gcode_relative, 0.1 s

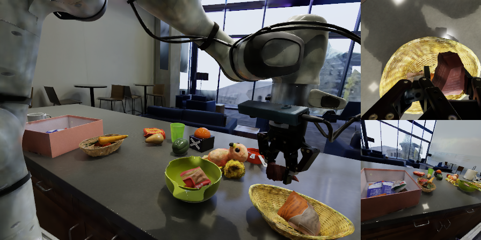R 325 -512 163, -4 -1 -100, 66 75 -3, 43. Camera -127 -444 382, 89 39 -23, 41 -91 4

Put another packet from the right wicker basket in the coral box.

G91 G1 X0.5 Y10.9 Z0.9 A0.1 B-0.1 C0.5 S42.6
